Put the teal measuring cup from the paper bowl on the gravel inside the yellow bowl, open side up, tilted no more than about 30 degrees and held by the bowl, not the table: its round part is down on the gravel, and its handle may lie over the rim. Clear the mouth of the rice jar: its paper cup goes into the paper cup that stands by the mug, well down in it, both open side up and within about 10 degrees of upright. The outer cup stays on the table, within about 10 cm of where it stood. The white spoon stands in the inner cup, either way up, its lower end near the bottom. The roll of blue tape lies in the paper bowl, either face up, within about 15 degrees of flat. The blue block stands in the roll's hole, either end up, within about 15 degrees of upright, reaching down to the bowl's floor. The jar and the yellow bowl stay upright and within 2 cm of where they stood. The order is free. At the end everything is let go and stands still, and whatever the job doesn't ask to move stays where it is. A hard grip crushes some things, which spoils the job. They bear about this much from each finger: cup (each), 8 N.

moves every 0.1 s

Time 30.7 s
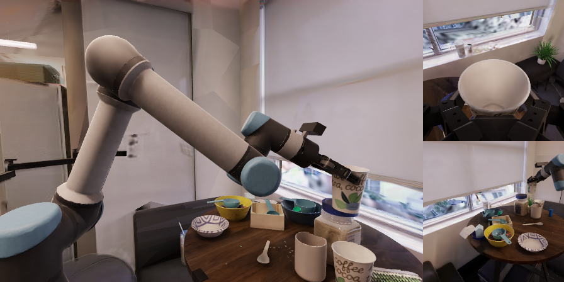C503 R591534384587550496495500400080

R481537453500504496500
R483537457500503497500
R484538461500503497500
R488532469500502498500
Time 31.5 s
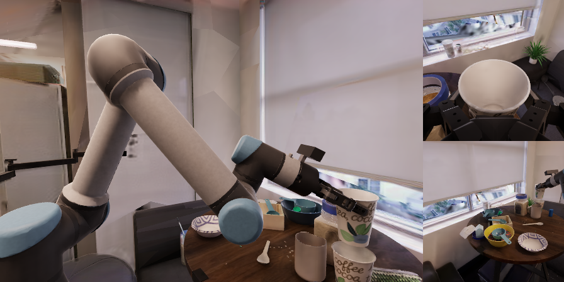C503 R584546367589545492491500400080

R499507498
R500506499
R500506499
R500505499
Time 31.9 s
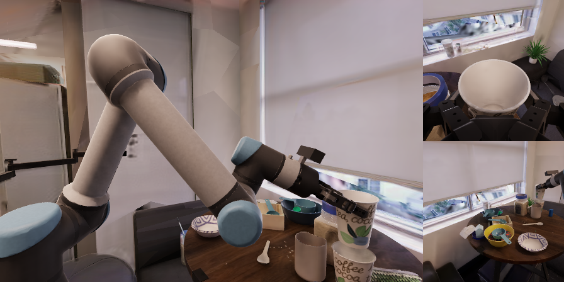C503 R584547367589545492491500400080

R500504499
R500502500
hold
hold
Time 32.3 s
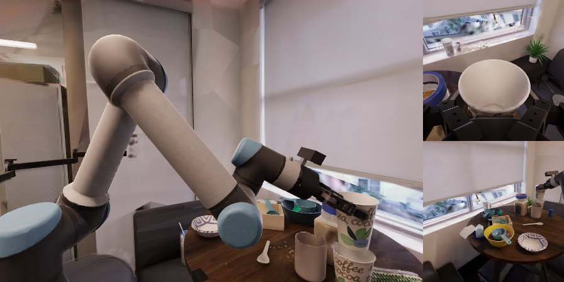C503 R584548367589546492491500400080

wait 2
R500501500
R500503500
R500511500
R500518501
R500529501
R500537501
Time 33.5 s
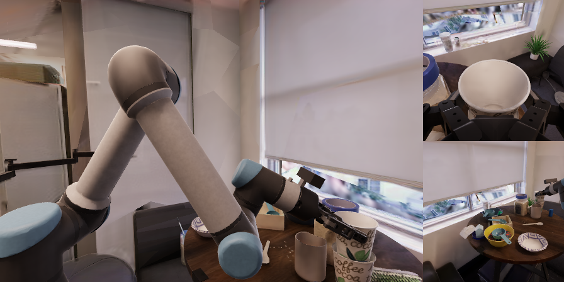C503 R584562367589546492491500400080

R499530501
R499525501
R500518501
R500513501
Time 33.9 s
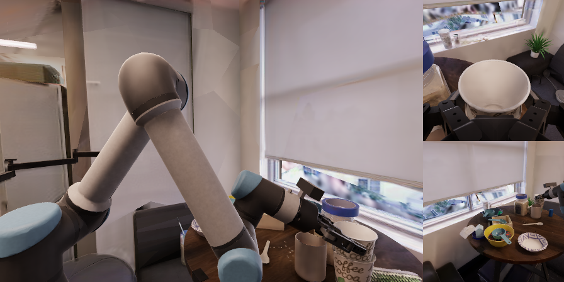C503 R584568367589546492491500400080

R500509501
R500505501
R500502501500501500505
R500501501500501500505
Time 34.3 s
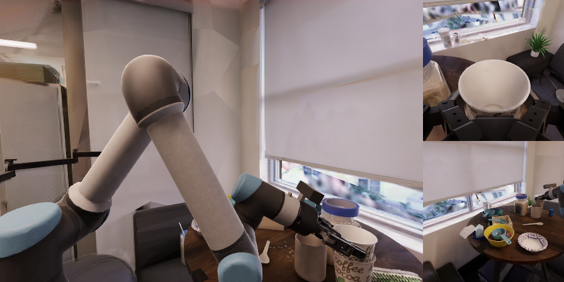C503 R584570367588546492491500400080

R500500501500501500505
R500500501500500500505
hold
hold
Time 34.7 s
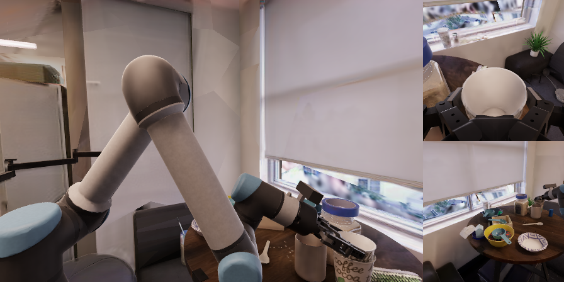C503 R584570367588546492491500400085

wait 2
R498499500
R495499500
R488497501
R481494501
R477482502
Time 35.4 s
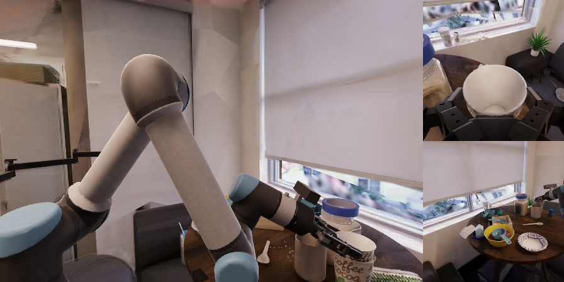C503 R581570368588546492491500400085

R474472503
R481458509499498507500
R489449515499496513500
R505446528498492525460
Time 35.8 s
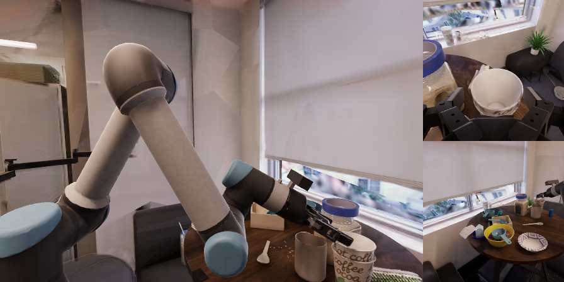C503 R577562370586551493493499400085

R519446539498489535460
R530449548498486543460
R526459541498488536490
R530458546498486541460
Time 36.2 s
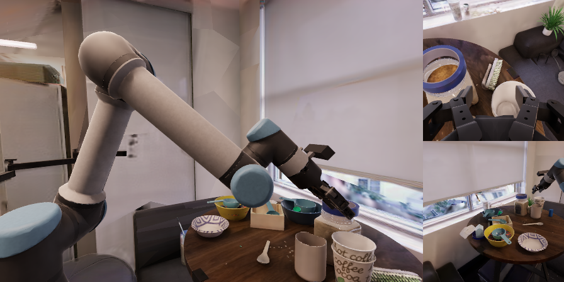C503 R584552379568573499502497400053

R532459547498485543471
R533459549498485544486
R528465542498487539487
R522472536498489533492
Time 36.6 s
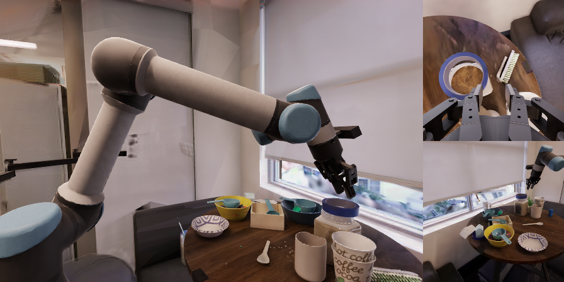C503 R592544389540591504515498401033

R514480525499492523500
R507488516499495514500
R503494508500498507500
R501497504500499503500
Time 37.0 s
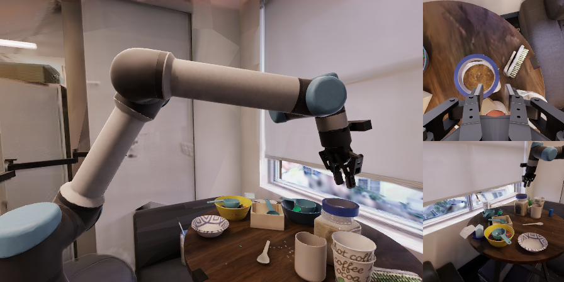C503 R594540394526596505520500402032

R500499502
hold
hold
hold
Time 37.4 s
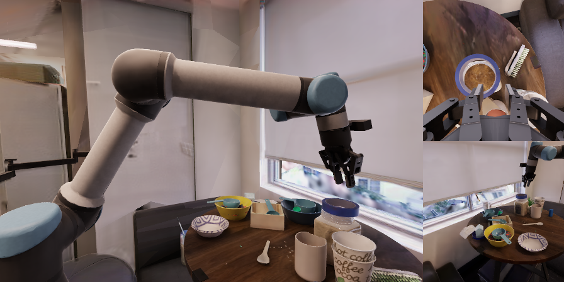C503 R594540394525597505520500402032

R501504500
R503507499
R507515498
R510523497
R512532496
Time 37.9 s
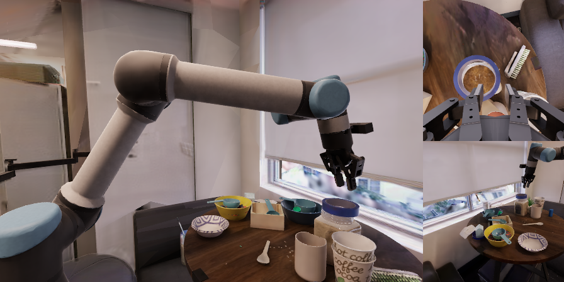C503 R596543394525597505520500402032

R514538496
R512540495
R510540496
R507535496
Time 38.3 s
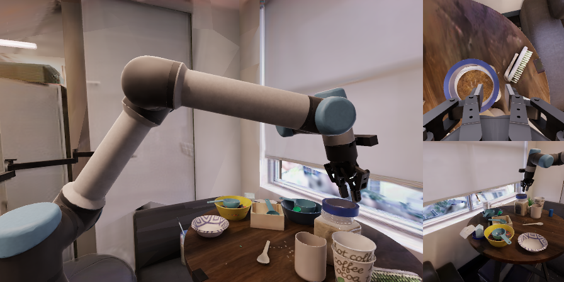C503 R599551394525597505520500402032

R504530497
R502523497
R501518497
R500512497
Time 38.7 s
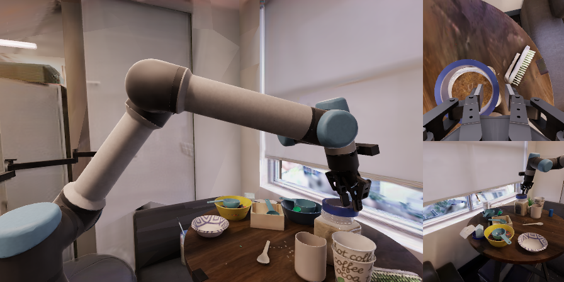C503 R600557394525597505520500402032

R500508497
R500505498
R499504498
R499502498500500501468
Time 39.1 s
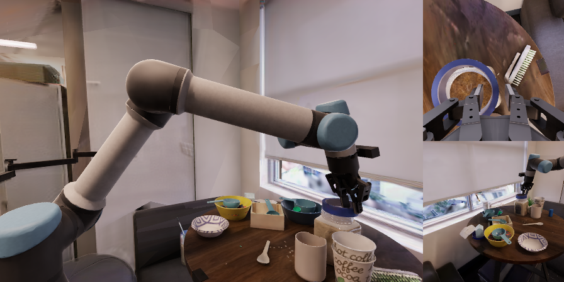C503 R600558393525597505520500402032

R499501498500500501468
R500500499500500500468
hold
R500498500500500500478
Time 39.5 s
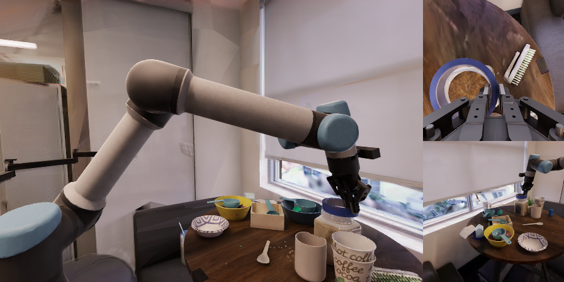C503 R600559393525597505520500402012

R500498500500500500488
R500498500500500500488
R500498500500500500488
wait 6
R501495500
R500491500
R495484503
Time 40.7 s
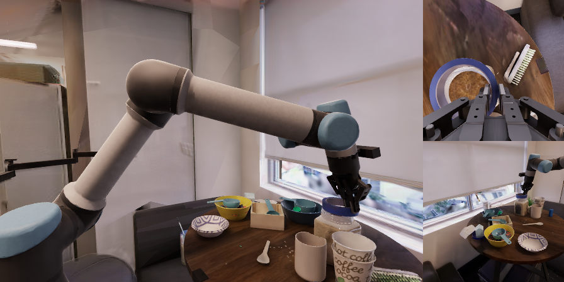C503 R600558393525597505520500402012

R489478506
R473477514
R458477522
R438485531
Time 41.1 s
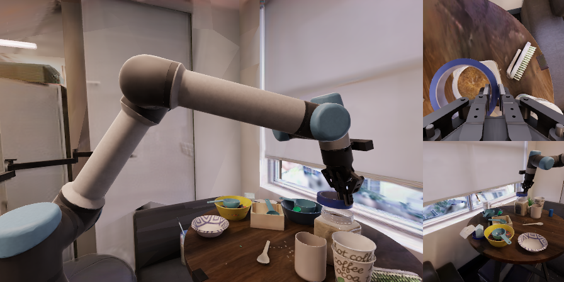C503 R595553395525597505520500402012

R424492538
R414501543500495500490
R408508545500492500490
R406516546500485500490
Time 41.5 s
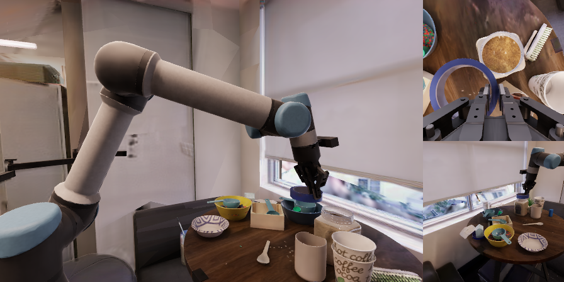C503 R575552405525597506523500403012

R405522546500480500490
R405527547500476500490
R405530547500473500490
R405532547500471500490
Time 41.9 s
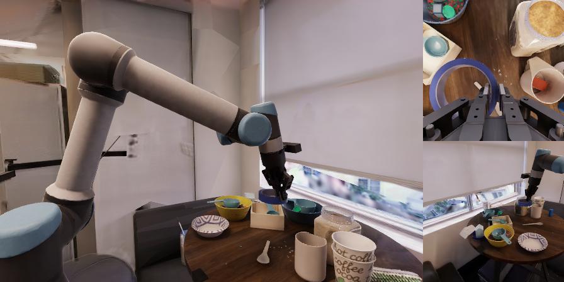C503 R553558416523597510541500409012

R405533546500470500490
R406534546500471500490
R407535545500472500490
R411536543500476500490
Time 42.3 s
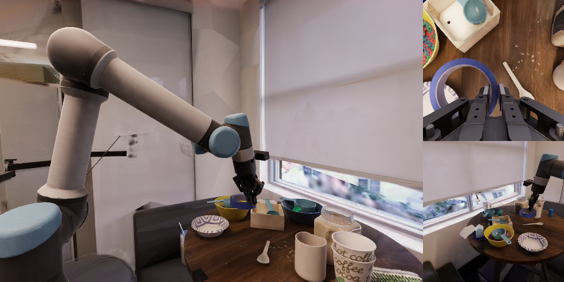C503 R531566427520597516561500421012

R414537541500480500490
R424535537500486500490
R432533532500491500490
R447527525500495500490
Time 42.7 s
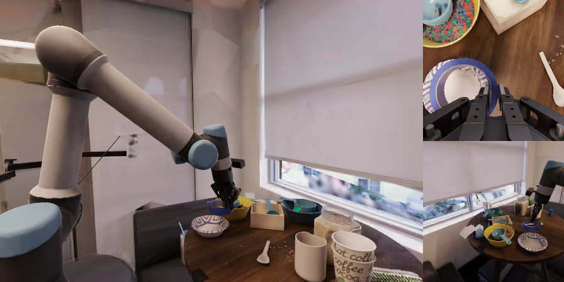C503 R514573435518597518571500430012

R459522519
R473514512
R483509507
R490505503
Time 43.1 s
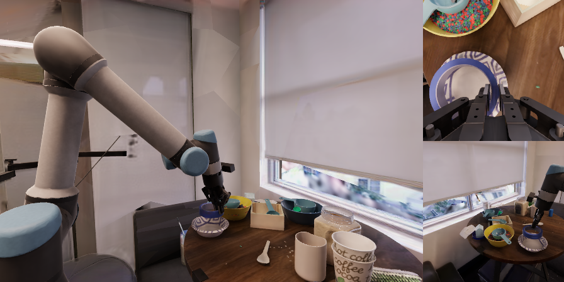C503 R505578440517597519572500431012

R494503501
R496502500
R497501500
R498501500
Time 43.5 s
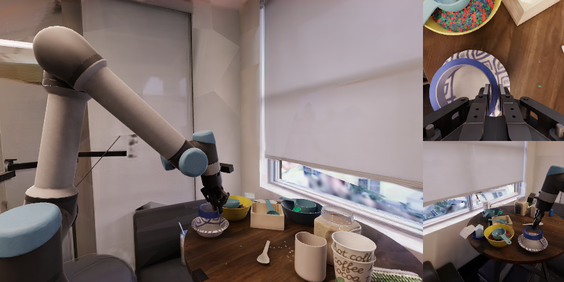C503 R504579440517597519572500431012

hold
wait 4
R500504500
R500508501
R500518501
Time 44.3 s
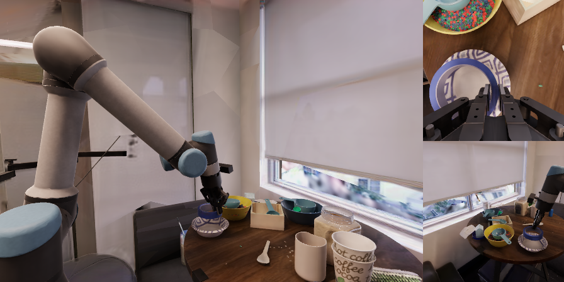C503 R504579440518597519572500431012

R499528501
R499535501
R498539501
R499536501
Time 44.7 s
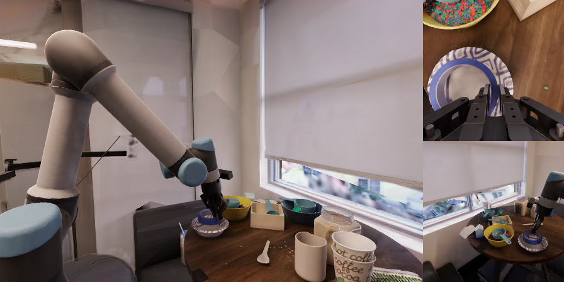C503 R504585440518597519572500431012

R499532500
R499525500
R499519500
R499513500
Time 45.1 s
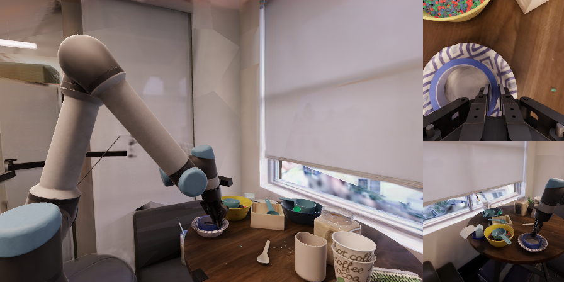C503 R504592441518597519572500431012

R499509500
R499506500500500500514
R499504500500500500507
R499503499500500500507
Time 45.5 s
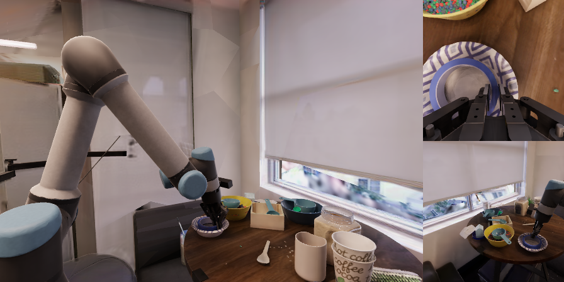C503 R504593441518597519572500431013

R499502499500500500507
R500501500500500500505
hold
hold
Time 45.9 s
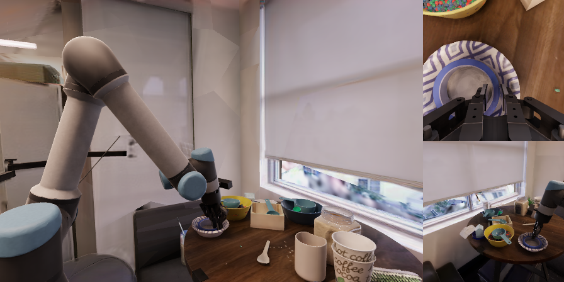C503 R504594440518597519572500431019

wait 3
R500493500
R500488500
R502476496
R504466493501499499500
R511461479503497498539
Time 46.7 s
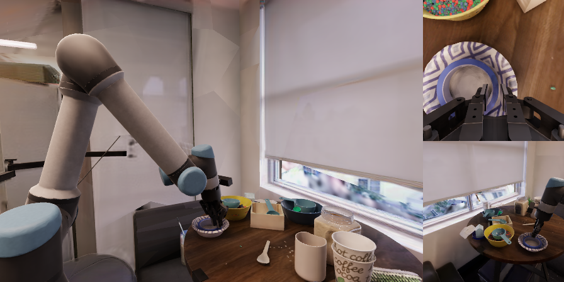C503 R504590440518597519573500431019

R518460465505494496539
R527468445508490494539
R534476428511488493539
R539484415513485491530
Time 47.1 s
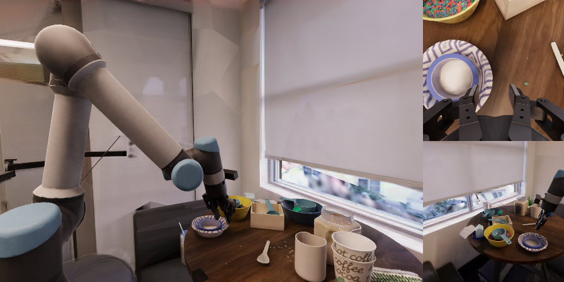C503 R510582428519595526577501437050

R542489408514484490515
R544491403515484490500
R544492401515483489500
R542493406514484490500
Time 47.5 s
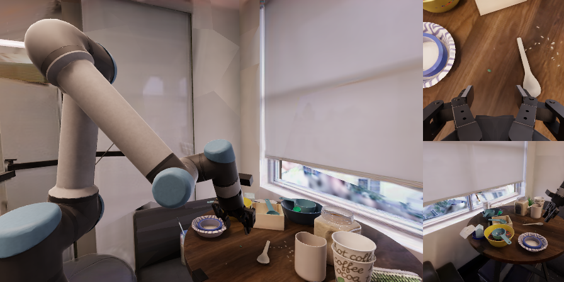C503 R520580406521589540586502448058

R539493412513485490500
R531495429511488492500
R525496444508491494500
R516497463506495496500
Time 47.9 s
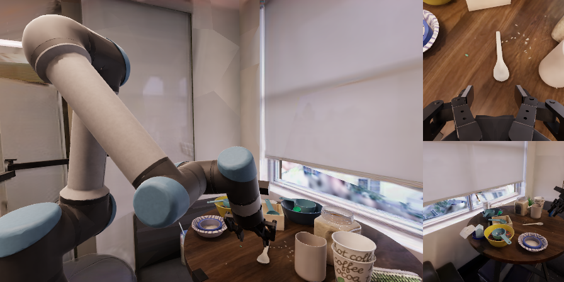C503 R528579388522584550591501458058

R510498478503497497500
R506498488
R503499494
R502499497
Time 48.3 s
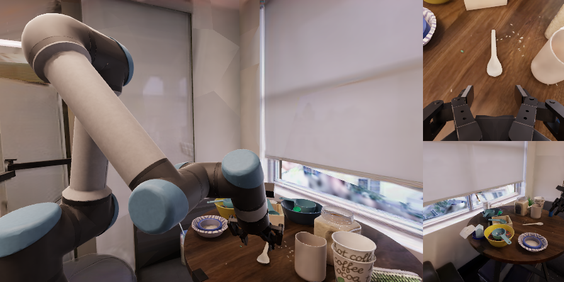C503 R530579384523582552592500460058

R501499498
hold
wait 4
R502503505
R503505508
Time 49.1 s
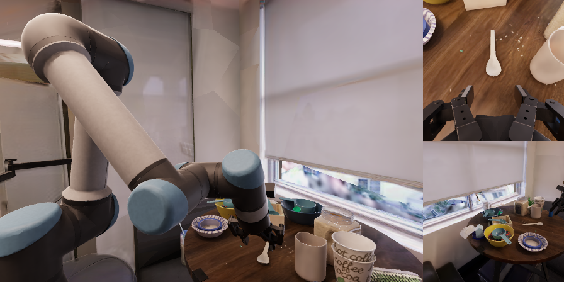C503 R530579383523582552592500460058

R508512519
R512518529
R516526538
R518531544
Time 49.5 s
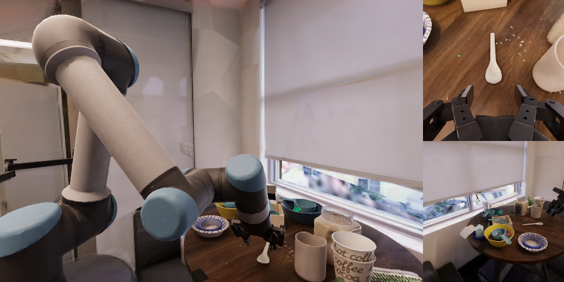C503 R533583389523582552592500460058

R517535541500499500500
R515536537
R511535528
R508533520
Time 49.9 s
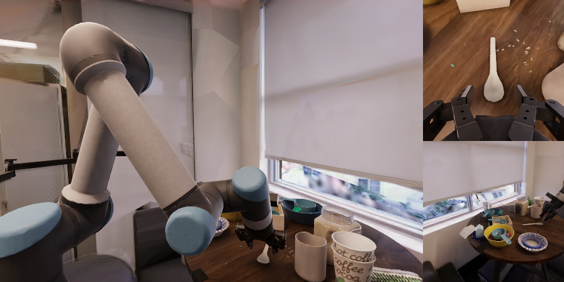C503 R537591398523582553592500460058

R505528513
R503523508
R501517505
R500513503
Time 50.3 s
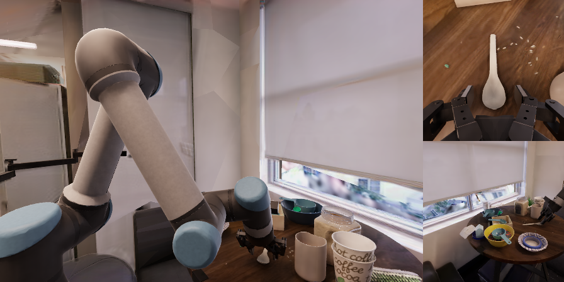C503 R538596400523582553592500460058

R500508502
R499505501
R499503501500500500460
R499502501500500500460
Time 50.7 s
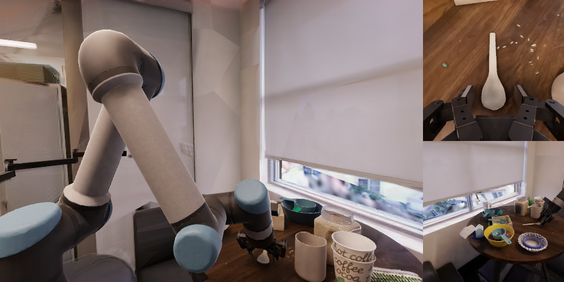C503 R538598400523582553592500460058

R499502501500500500460
R499502501
R498502501500500501460
R499501501500500501466
